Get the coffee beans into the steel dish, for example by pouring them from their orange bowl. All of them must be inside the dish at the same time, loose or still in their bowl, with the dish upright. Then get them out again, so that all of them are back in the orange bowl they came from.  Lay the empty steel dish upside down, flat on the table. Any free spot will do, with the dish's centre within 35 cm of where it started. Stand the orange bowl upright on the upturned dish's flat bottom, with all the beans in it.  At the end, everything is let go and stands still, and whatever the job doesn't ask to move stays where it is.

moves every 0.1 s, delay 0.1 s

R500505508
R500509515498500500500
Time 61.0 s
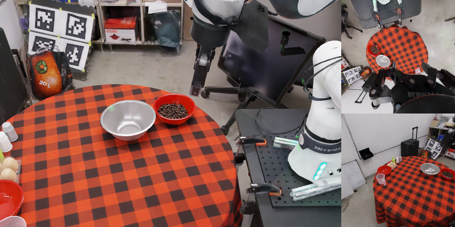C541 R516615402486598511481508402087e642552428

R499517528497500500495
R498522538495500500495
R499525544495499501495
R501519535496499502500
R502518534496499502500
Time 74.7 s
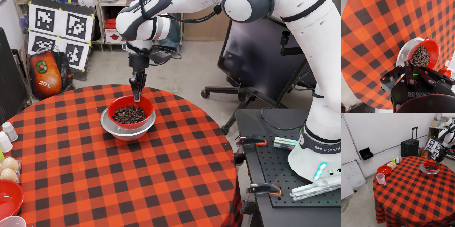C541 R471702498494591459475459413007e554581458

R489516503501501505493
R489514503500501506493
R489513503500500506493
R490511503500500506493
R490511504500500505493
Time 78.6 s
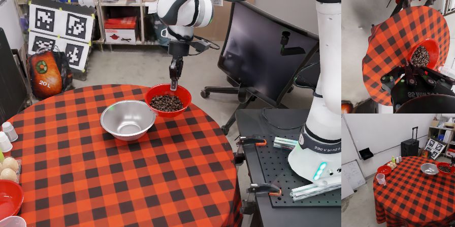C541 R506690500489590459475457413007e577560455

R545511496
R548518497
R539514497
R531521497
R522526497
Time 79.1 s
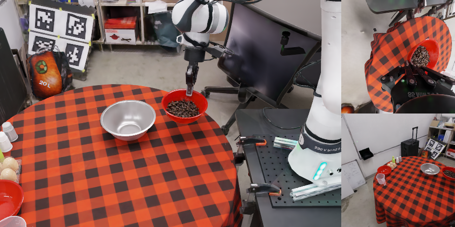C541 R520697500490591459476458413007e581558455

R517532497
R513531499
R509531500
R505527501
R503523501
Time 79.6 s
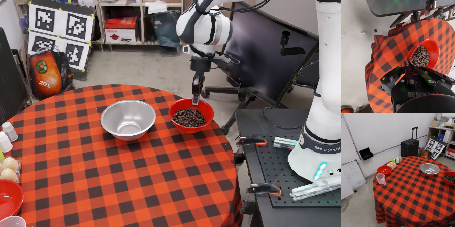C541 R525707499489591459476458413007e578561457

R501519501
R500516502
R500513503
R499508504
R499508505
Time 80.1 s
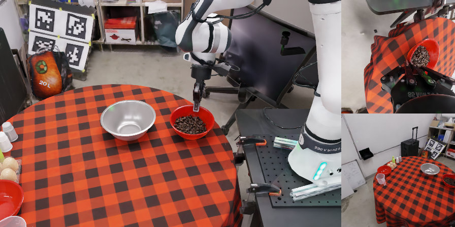C541 R526714498490591459476458412007e574563459

R498508505
R498509505
R499509504
R499507504
R499504504
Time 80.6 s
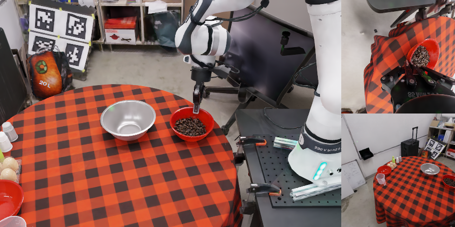C541 R526716498490591459476458412007e572565460

R498502504
R498501504
R499501503
R500501502
hold
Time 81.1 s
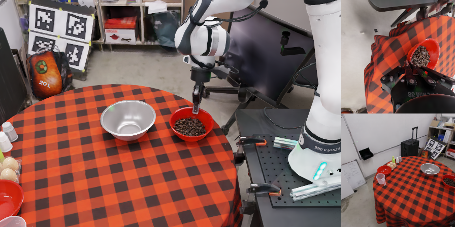C541 R525717499489591460476458412007e572565461

hold
hold
hold
R500500500500500500535
R500499501500500500535
R501491504500500500533
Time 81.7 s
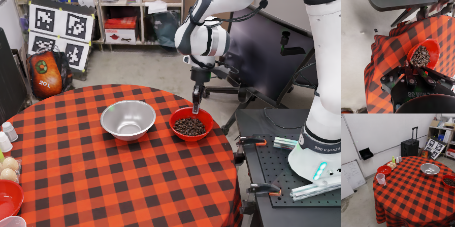C541 R525717500489591460476458412013e572566461

R502483507500500500524
R496467514499499500517
R491451519499499499509
R478452517496500499500
R468459512494501499500
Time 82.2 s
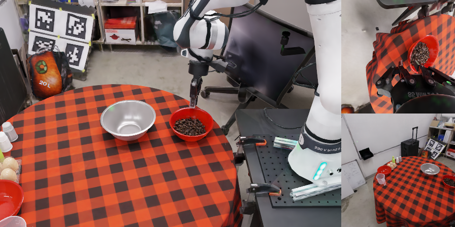C541 R522711505488591460478458412043e573565461

R463471507493501499500
R474484503494500497500
R471494502493500497500
R467499502492500497500
R460500503491501497500
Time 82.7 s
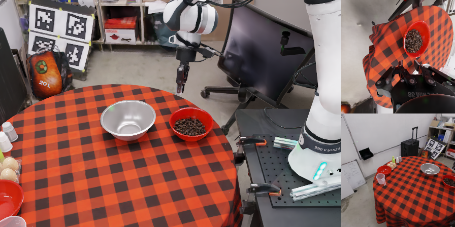C541 R509701509485588455480453414043e572566463

R466501503493501497500
R463501503492501498500
R460500503492501498500
R455498503491502499500
R464498503492502498500
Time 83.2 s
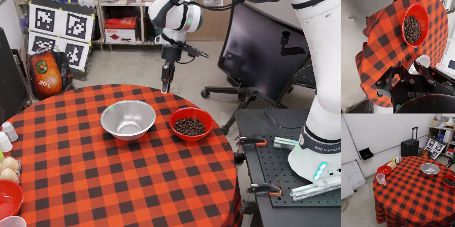C541 R495701510484584448481446418043e565574468

R465499503492502498500
R468499502493501497500
R469499502493501497500
R472499501494501497500
R476499501494501497500
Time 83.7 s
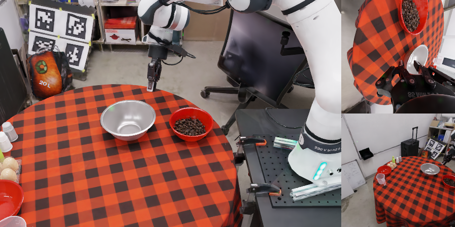C541 R482701512483580443482440422043e560583473

R482499500495501497500
R485498499495501497500
R488498498496501497500
R489498497496501497500
R490497497496501496500
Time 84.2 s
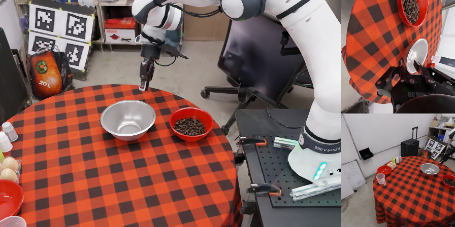C541 R475701513482578440483437424043e558589476

R490497497496501496500
R491498497496501496500
R495498496497501496500
R498499495497502496500
R500498495497502496500
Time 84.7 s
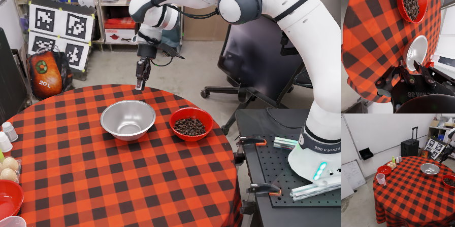C541 R472701514482577439483436425043e557592477

R500497494498501496500
R501497494498501496500
R501498495498501497500
R501499497
R502501499
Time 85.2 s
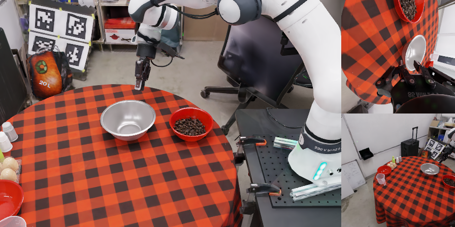C541 R471700512482576437481435427043e557593478

hold
hold
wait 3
R499509493
R497518485
R495528476
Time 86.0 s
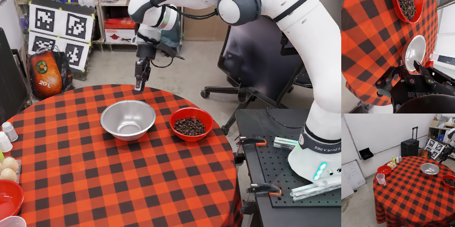C541 R471701512483575436480434428043e556594478

R492536471
R493532475502501501460
R494526481503501501460
R496514490502502502460
R497506497502502503469
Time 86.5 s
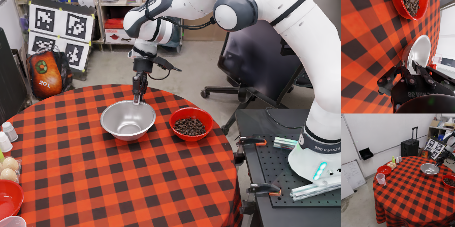C541 R470711503487575435480434427026e553597476

R498502500502502503478
R499501500502502503487
R499501500502502503491
R499501499501502503491
R499496498502502502491
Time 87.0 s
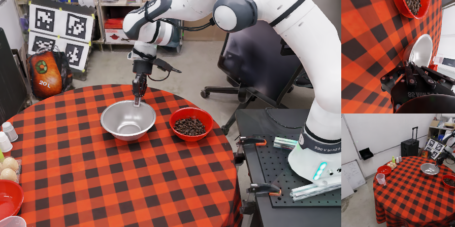C541 R469712503486576436479435427009e553597475

R500492498504501502491
R501480499508500500491
R501469499512500499491
R503463498513499497491
R507460497513499496491
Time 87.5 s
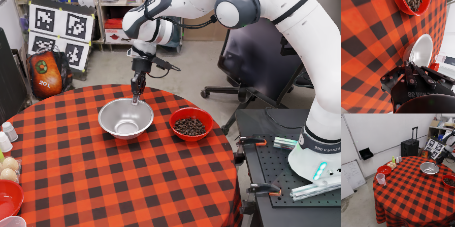C541 R467709503484580442479440423009e554592473

R509470497509500496491
R510481498505500496491
R511491499503501497491
R510497502502501497491
R509498502502501497491
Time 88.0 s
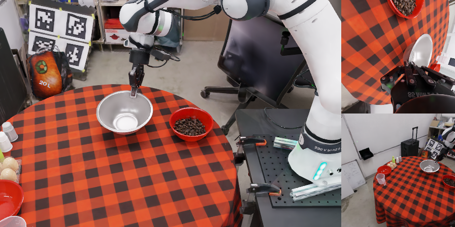C541 R467701502485584448479446418009e556584467

R507496501501500497491
R504495500
R502495499
R501496499
R501498499
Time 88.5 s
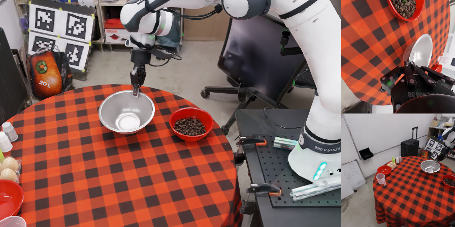C541 R469700503486585450478448418009e556584467

hold
hold
hold
hold
hold
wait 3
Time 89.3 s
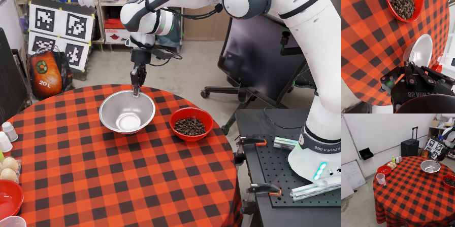C541 R469700503487585449477448418009e556583467

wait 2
R498497501504500500491
R498493500508499500491
R497486499516499499491
R496480497522499498491
R497477493526499498491
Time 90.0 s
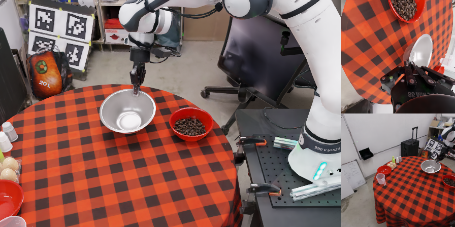C541 R469698504490589456478454414009e556581464

R499475491528499498491
R501476491528500498491
R503478492528500499491
R504480493528499499491
R503481493528499500491
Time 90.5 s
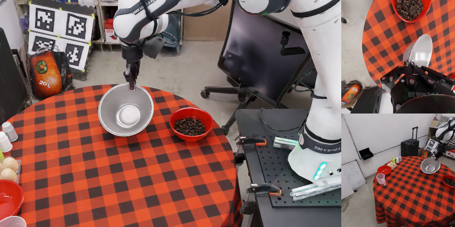C541 R467690501496599488479488403009e559572449

R502482492528498500491
R500482491527498500491
R499483490527498501491
R498483490526497501491
R497483490526497501491
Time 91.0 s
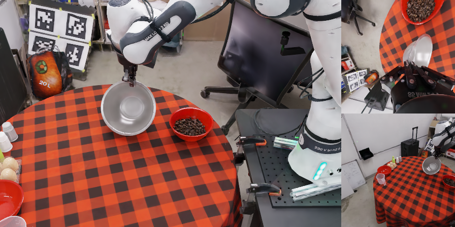C541 R468684500502597525482525405009e562567436

R495483489526496501491
R494484488526496501491
R492486488525495501491
R492490488526495500491
R492494489526496499491
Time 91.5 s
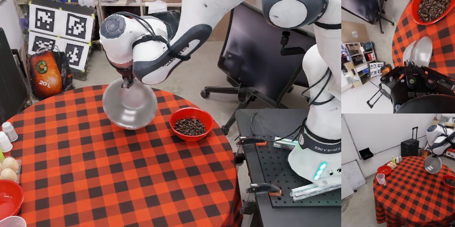C541 R468677496503583556486556418009e564566423

R492498489527496498491
R491500489528496497491
R491503489528496497491
R490504489529496497491
R488507489529496497491
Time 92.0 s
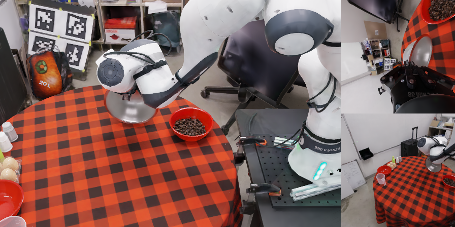C541 R469677492504561579491579440008e561572409

R486509489530496497491
R484512489531496497491
R483516488531495497491
R483518488529495497491
R484520488527495497491
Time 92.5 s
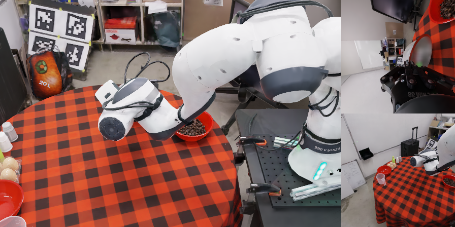C541 R469681488504531595496595469008e556588394

R484520489523495497491
R485518490520496498491
R486514492514497498491
R488511493510497498491
R489508490506498499514
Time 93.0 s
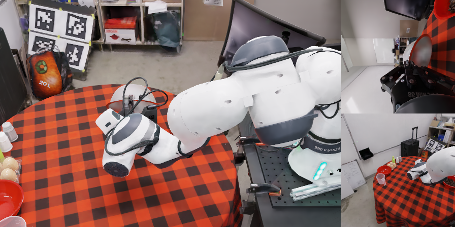C541 R467687485502506600499600494008e553606385

R491507487503498499506
R493510481500498499519
R494516477496498499511
R496523474492499499527
R498529472488500499517
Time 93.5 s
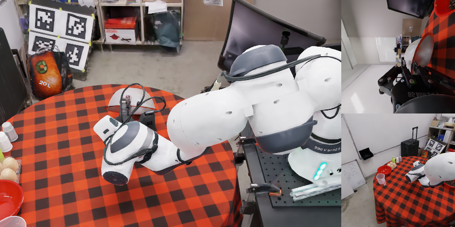C541 R465687482500503600499600497027e552609383

R500534473485500499532
R501537475483501499524
R500541480480501499532
R499544485478500499524
R498537490481500498515
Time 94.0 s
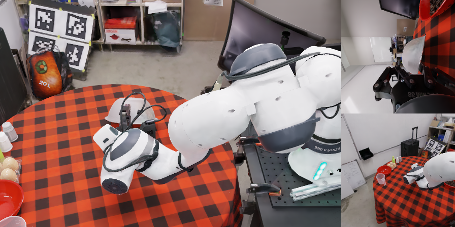C541 R466696474500513599498599487064e553608383

R498534492481500498518
R499532493482500498511
R500532492482500498510
R501528491484499497500
R502525490485499497500
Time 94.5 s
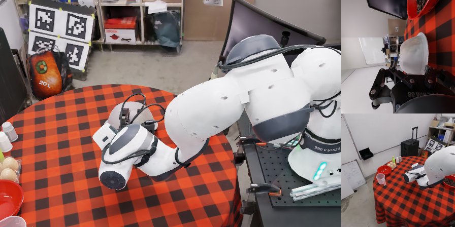C541 R464703474500526596497596474087e551606387

R503524489486499496500
R504524488486499496500
R503524487486499497500
R503523487486499497500
R503520488488499497500
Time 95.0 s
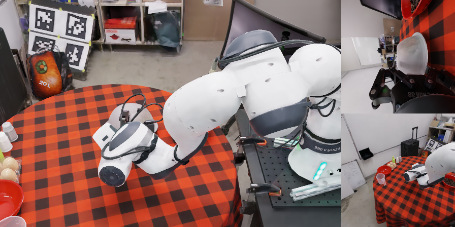C541 R464708474500534594497594466087e550604389

R503517489490499497500
R503515489491499497500
R503514489491499496500
R503514490491499496500
R503513490491499497500
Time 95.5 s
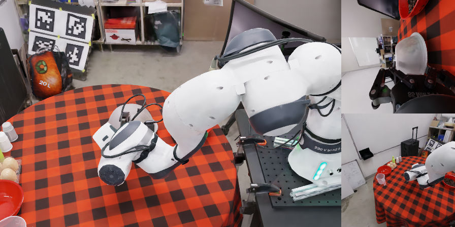C541 R464709473500536593497593464087e549603390

R503510493493499498500
R503506495495499498500
R503503498
R502502499
hold
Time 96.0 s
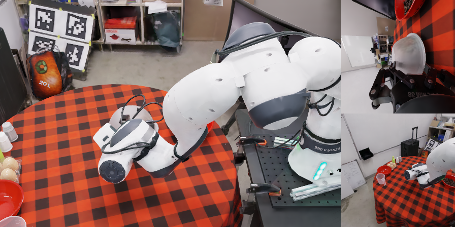C541 R465712470500543590500590457087e549601392

hold
hold
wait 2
R499500492499500501500
R498501483497500501500
R498499469494500500500
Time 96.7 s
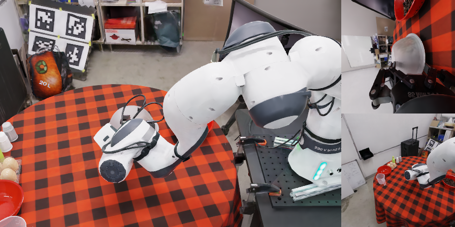C541 R465713470501544590500590456087e550600392

R498495459491500500500
R499474460487502501500
R502455466485505502500
R520454480484507501494
R539461490484508500494
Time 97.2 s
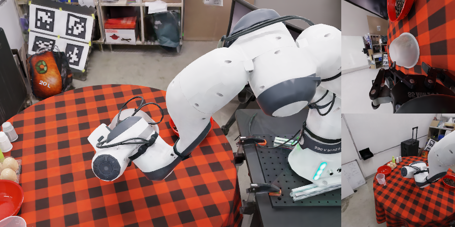C541 R463708457500556583497583444086e553592394

R554472496484508500500
R546485498489506499500
R547495498488505500489
R548502499487505501489
R552505501486506501491
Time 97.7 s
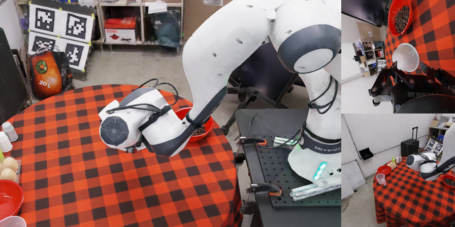C541 R476699455506569572492572431074e562574402

R543504502489506502500
R543502503488506502488
R545502504488507503488
R550503505486508504491
R541502505489507503500
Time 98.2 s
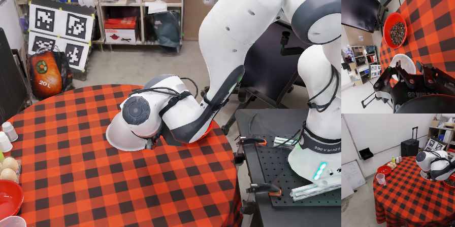C541 R491701456509579561489561422057e569565410

R540501505490507503489
R536501504491507503489
R534501504491506503491
R530501505492506503500
R526500505493506503500
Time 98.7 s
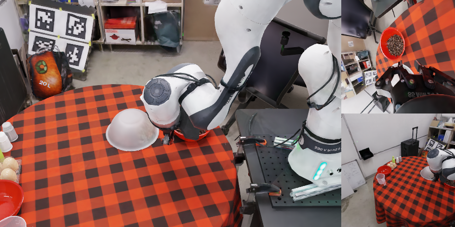C541 R504702457511586549483550415046e576558419

R521499505495505502500
R517499505496504502500
R514499506497503502500
R512500506498503502500
R512499507498503501500
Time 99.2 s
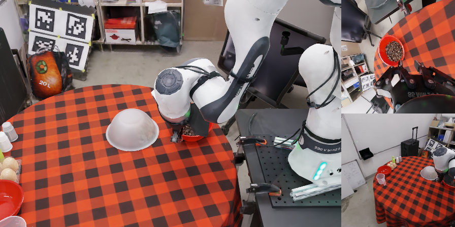C541 R511703457511590542479544413046e581555424

R511499508498503501500
R509499508499503501500
R506499508
R504499508
R502498508
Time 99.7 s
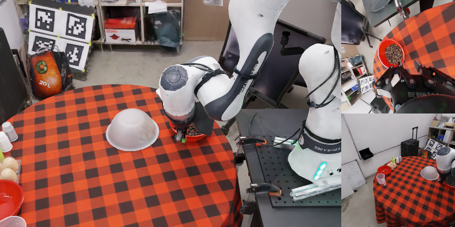C541 R514703457511591540477541412046e583554426

R502498508
R501498508
R501499508
R501499507
R501499505
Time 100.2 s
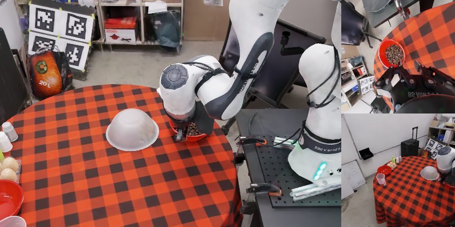C541 R515703458512591539477541412046e583554426

R500499502
hold
hold
hold
hold
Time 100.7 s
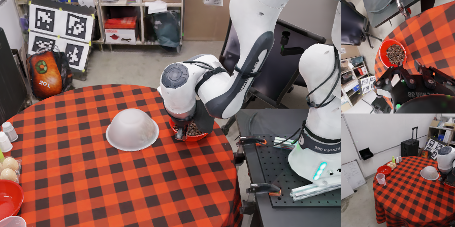C541 R515703459511591540476542412046e583554427

R501512504
R503523509
R505535516
R506545523
R504542522502500499460
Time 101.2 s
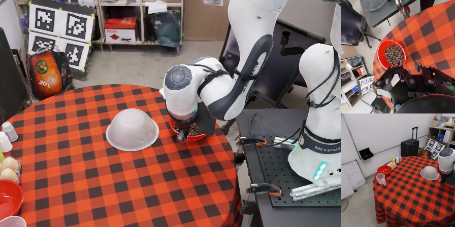C541 R516707460510592539475540412046e581555426

R502536518502499498460
R499524511502499498460
R496515507501499498466
R494509505501500499475
R493506504501500499484
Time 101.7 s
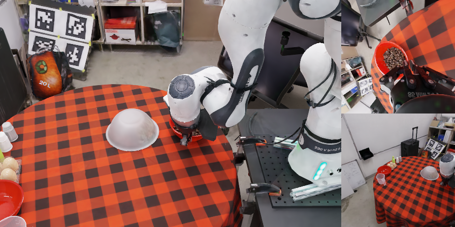C541 R518716464510591539476541412011e572560422

R494506504501500499493
R494506504501500499493
R494499504501500499493
R495491504
R498470503
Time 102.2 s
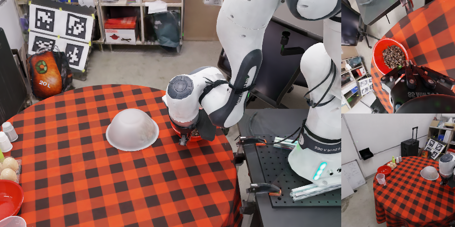C541 R517716465510591540476541412007e572560422

R501450502
R495430501
R488416499
R478429498
R471446498
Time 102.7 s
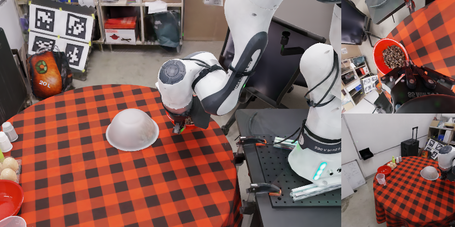C541 R511701466510591541474542413007e581555427

R468465498499499497493
R476481498500499496493
R471492498501499496493
R466499499501499495493
R460503501502499495493
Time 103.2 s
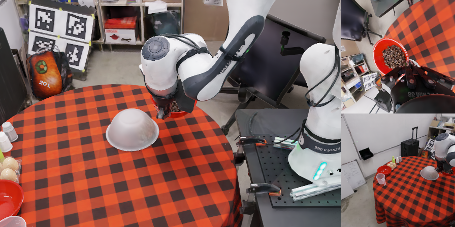C541 R498689465508592538474539412007e584553429

R465503502502499495493
R463505503502499495493
R461505502502499495493
R456504502501499496493
R463503502501499496493
